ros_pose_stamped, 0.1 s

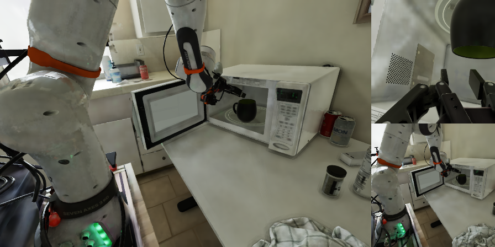R 677 260 217, 84 -20 -50, 16 98 -12, 35. Camera 92 -384 468, 36 84 -42, 90 -43 -9
pose: {position: {x: 0.6773, y: 0.2604, z: 0.2175}, orientation: {x: 0.038, y: 0.866, z: -0.092, w: 0.490}}
gripper: {position: 0.0351}

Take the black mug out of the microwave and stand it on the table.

pose: {position: {x: 0.6728, y: 0.2622, z: 0.2104}, orientation: {x: 0.022, y: 0.869, z: -0.093, w: 0.485}}
gripper: {position: 0.0353}
